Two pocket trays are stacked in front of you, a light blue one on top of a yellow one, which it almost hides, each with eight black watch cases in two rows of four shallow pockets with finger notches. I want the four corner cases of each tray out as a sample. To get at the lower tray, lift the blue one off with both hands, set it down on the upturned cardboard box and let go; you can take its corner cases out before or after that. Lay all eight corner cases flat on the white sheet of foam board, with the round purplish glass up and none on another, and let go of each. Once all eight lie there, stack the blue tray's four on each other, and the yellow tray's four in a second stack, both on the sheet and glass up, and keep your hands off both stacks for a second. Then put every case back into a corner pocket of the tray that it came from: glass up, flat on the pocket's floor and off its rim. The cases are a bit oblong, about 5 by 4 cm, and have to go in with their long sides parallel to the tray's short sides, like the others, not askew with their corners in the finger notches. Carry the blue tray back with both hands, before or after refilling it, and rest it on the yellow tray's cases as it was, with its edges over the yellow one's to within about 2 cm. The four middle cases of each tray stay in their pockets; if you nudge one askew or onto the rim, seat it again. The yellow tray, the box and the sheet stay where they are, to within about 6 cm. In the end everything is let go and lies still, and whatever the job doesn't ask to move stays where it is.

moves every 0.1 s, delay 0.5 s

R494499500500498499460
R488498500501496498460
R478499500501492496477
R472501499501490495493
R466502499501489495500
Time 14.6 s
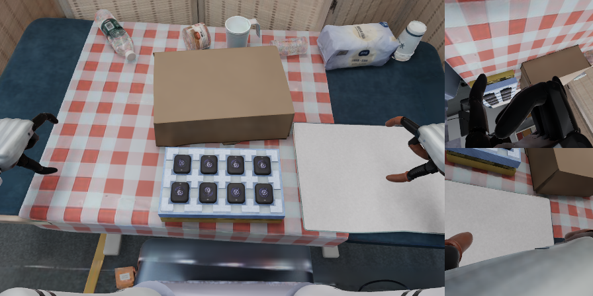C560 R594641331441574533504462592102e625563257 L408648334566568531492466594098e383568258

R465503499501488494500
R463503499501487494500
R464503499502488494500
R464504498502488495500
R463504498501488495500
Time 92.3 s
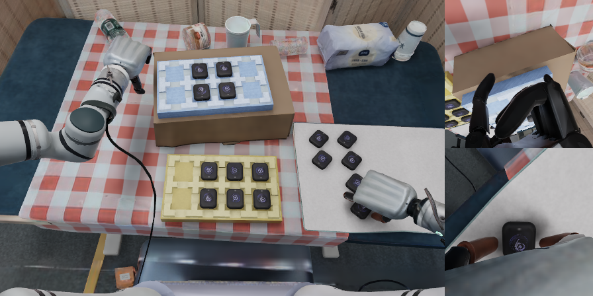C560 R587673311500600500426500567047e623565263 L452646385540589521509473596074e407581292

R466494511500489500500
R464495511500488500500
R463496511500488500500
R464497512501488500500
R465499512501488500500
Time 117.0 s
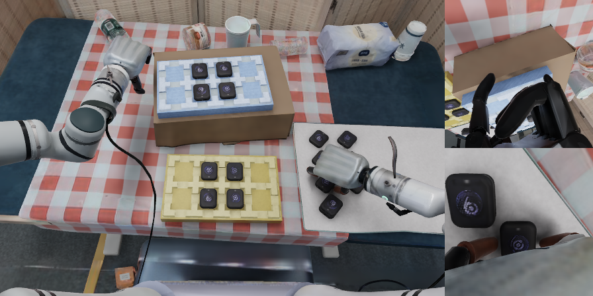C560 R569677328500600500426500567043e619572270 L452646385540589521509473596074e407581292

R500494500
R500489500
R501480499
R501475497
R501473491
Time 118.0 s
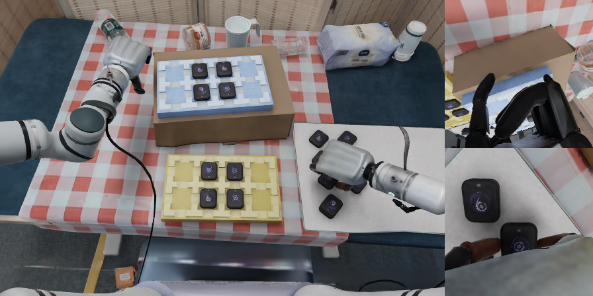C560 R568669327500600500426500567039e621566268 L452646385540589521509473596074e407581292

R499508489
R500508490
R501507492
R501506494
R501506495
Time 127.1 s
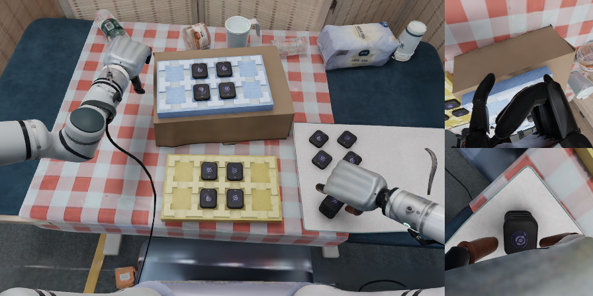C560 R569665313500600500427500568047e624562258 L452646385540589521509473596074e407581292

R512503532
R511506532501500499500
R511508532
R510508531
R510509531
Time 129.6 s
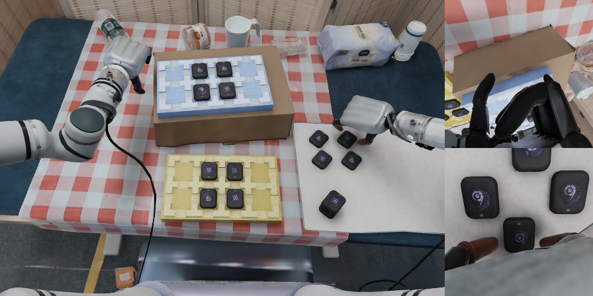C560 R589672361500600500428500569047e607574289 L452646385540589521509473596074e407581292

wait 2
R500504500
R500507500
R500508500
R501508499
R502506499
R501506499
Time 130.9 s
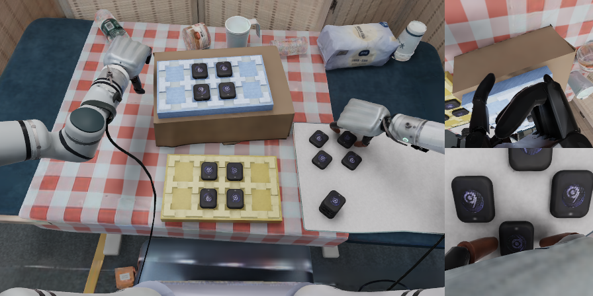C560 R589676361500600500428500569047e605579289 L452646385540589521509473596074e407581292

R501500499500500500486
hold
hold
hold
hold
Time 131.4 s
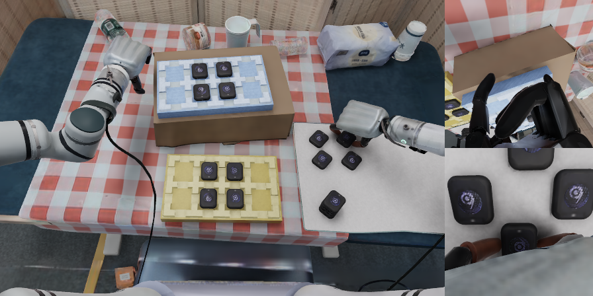C560 R589677361500600500428500569039e604581289 L452646385540589521509473596074e407581292

R499495500
R498489500
R489483502
R480480502
R471486501
R472492501
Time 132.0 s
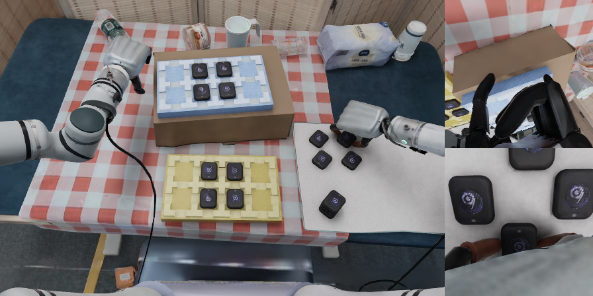C560 R589677361500600500428500569039e605580289 L452646385540589521509473596074e407581292

R477496500
R483499501500499501490
R485502502
R485503501
R487502501
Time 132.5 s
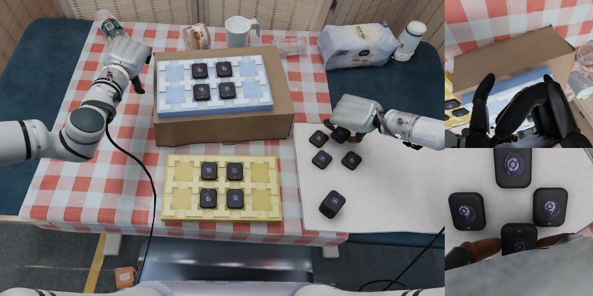C560 R581671361501600500428500569039e607570290 L452646385540589521509473596074e407581292

R490501501
R494500501
R494501501
R494503501
R494505501
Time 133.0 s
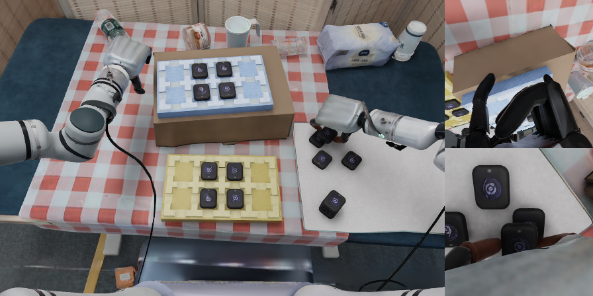C560 R573672361500600500427500568039e607570291 L452646385540589521509473596074e407581292

R495505502
R497502502
R498500502
R499500501
R499500501
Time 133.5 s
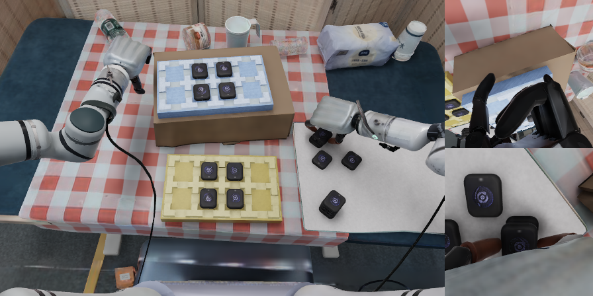C560 R570673361500600500427500568039e606571291 L452646385540589521509473596074e407581292

R498499501
R499499501
R499499501500500500520
R499499501500500500520
R500499501500500500511
R500498500500500500505
R500493499
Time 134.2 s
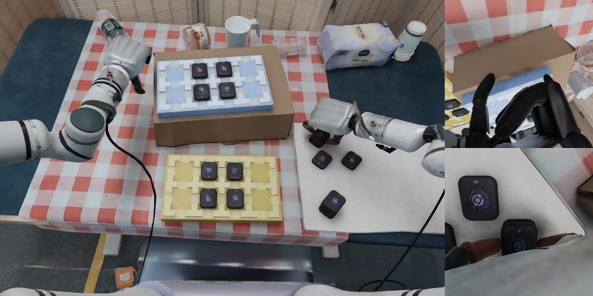C560 R569674361500600500427500568039e605572291 L452646385540589521509473596074e407581292

R500489499
R501485492
R501484485
R501491477
R501497476
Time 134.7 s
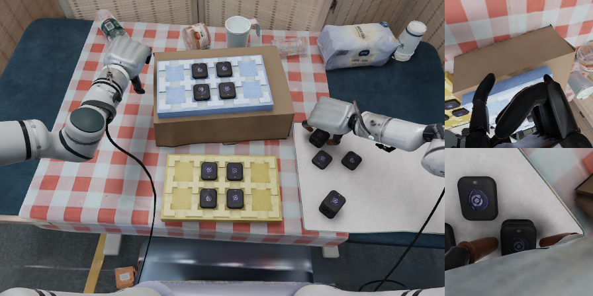C560 R569673361500600500427500568047e606572291 L452646385540589521509473596074e407581292

R501501479
R501502485
R501504488
R501505489
R500505491
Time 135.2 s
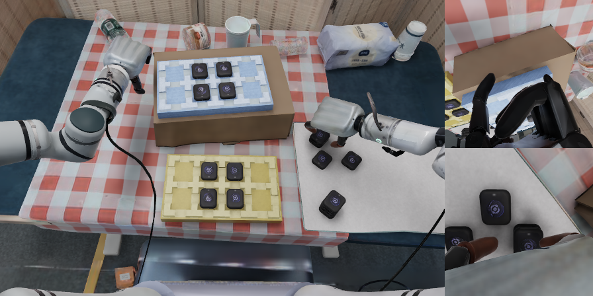C560 R569668354501600501426500568047e611566287 L452646385540589521509473596074e407581292

R499504492
R500504495
R500506496
R500507496
R501506496
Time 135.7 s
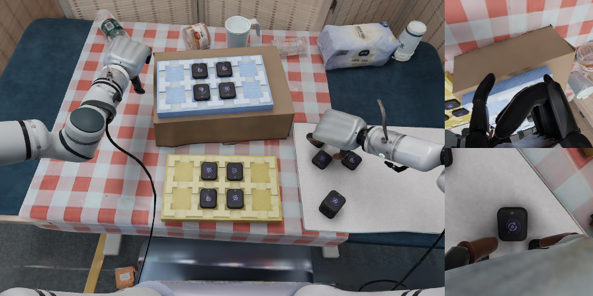C560 R569669348500600501427500568047e614567282 L452646385540589521509473596074e407581292

R501503498
hold
hold
hold
hold
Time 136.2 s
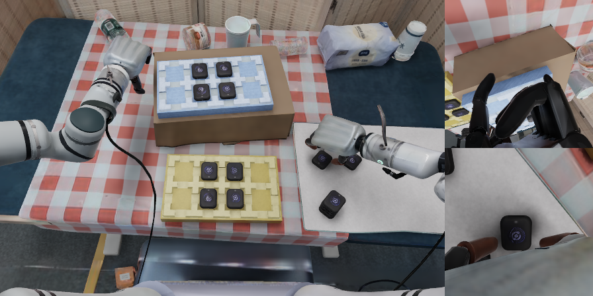C560 R569672345500600500427500568047e615569280 L452646385540589521509473596074e407581292

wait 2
R500504500
R500508500
R500509499
R500507499
R500505500
R500505500
R499506500
R499504500499500500469
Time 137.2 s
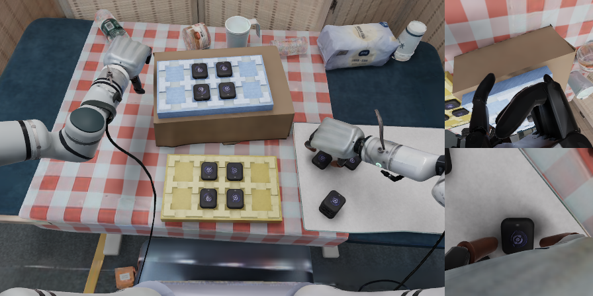C560 R569674345500600500427500568048e614571280 L452646385540589521509473596074e407581292

R500502500499500500469
R500500501500500500486
R499499501500500500486
R499499501500500500486
hold
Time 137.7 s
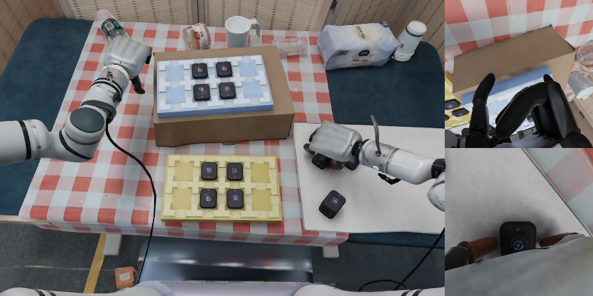C560 R569677345500600500427500568043e614573281 L452646385540589521509473596074e407581292

R499494500
R499488501
R500479503
R500474505
R500472512
R500474517
R500487523
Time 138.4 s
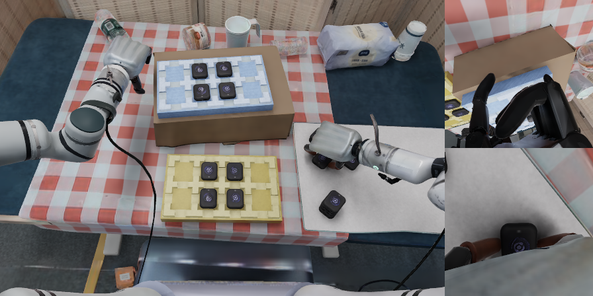C560 R569676345500600499427501568039e614572281 L452646385540589521509473596074e407581292

R500500523
R500504518
R500506514
R500509511
R500509509
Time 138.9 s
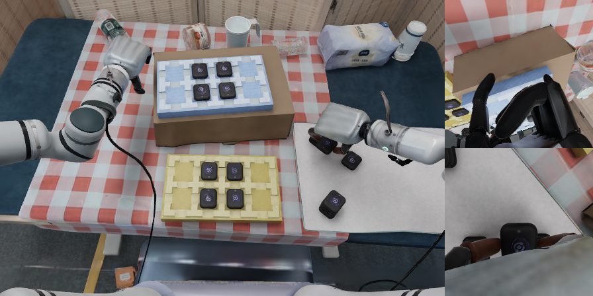C560 R569664350499600499427500569039e614563283 L452646385540589521509473596074e407581292

R499507507
R499505506
R500505504
R500506504
R500506503
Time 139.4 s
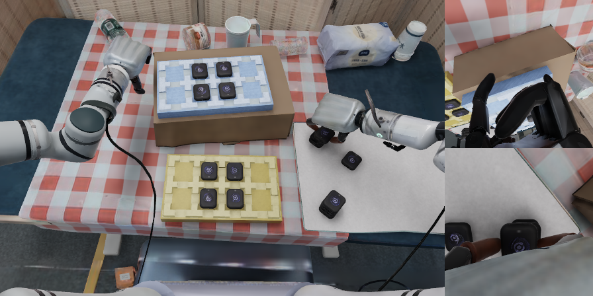C560 R569667358500600499427500569039e609565289 L452646385540589521509473596074e407581292

R499506503
R499503502
hold
hold
hold
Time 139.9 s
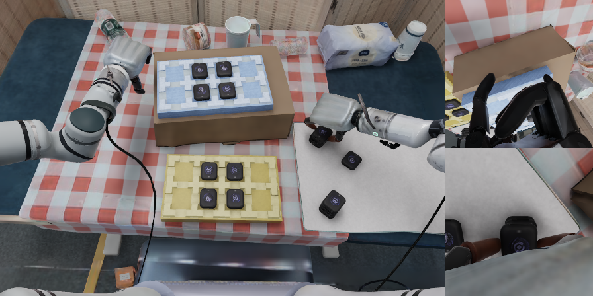C560 R569670361500600500427500569039e607568291 L452646385540589521509473596074e407581292

R500500500500500500520
R500500500500500500520
R500499500500500500509
R500498500
R501492499
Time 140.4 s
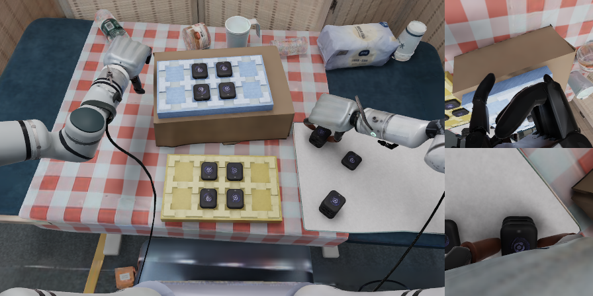C560 R569671361500600500427500568039e606569291 L452646385540589521509473596074e407581292

R502487499
R509483494
R515481488
R523489482
R526496479
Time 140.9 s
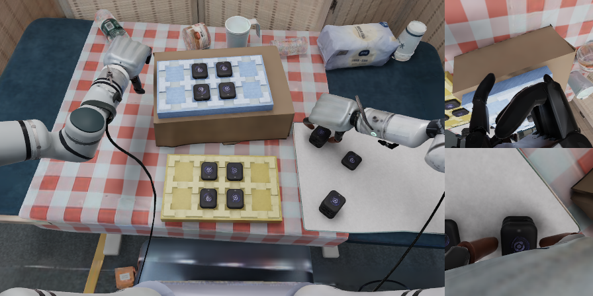C560 R569671361500600499427500568047e606568291 L452646385540589521509473596074e407581292

R527505477
R524507481
R518507487
R513507491
R509508491
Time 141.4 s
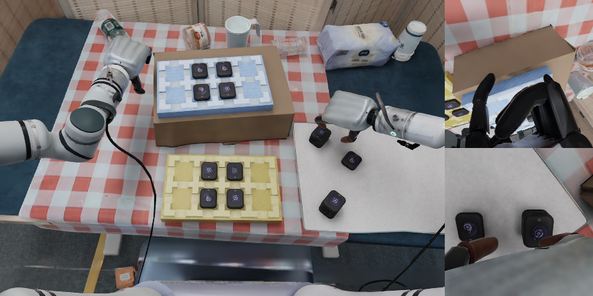C560 R576664356500600500427500568047e611562287 L452646385540589521509473596074e407581292

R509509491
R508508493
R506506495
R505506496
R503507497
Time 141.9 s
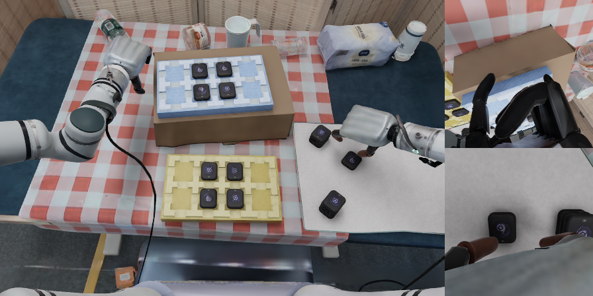C560 R585666348500600500427500568047e614563282 L452646385540589521509473596074e407581292

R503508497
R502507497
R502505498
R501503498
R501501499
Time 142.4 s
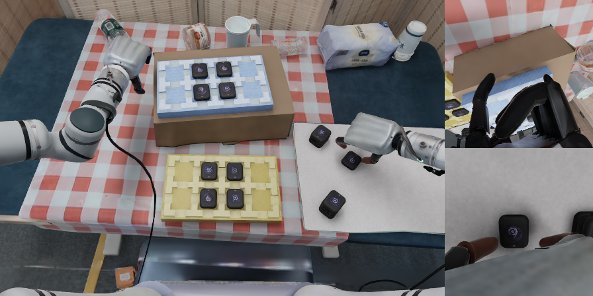C560 R588670346500600500427500568047e615566281 L452646385540589521509473596074e407581292

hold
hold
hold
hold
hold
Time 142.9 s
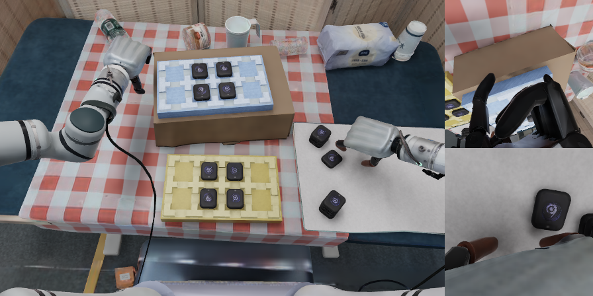C560 R588672345500600500427500568047e615568281 L452646385540589521509473596074e407581292

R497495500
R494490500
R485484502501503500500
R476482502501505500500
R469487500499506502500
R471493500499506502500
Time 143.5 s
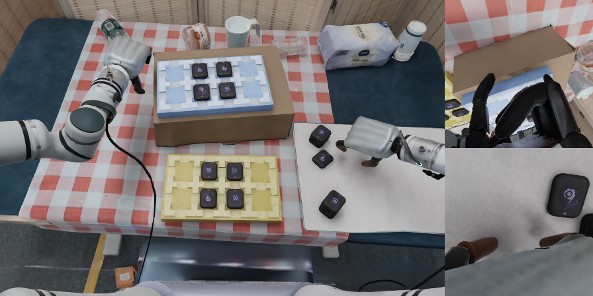C560 R588672344500600499427501568047e615567280 L452646385540589521509473596074e407581292

R478497499499505501500
R483503498499504501500
R486508499499504501500
R487509499499503502500
R488506499499502502500
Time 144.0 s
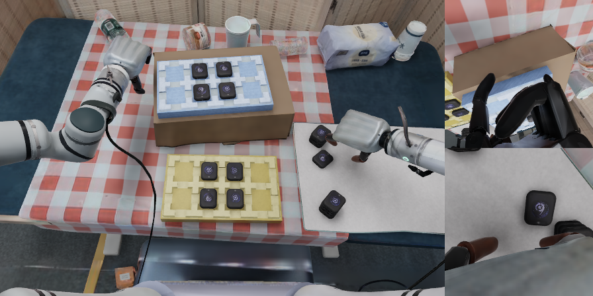C560 R579666345501600501431500572047e617563278 L452646385540589521509473596074e407581292

R492504501
R495505500
R497506500500501500500
R499507500
R498506500
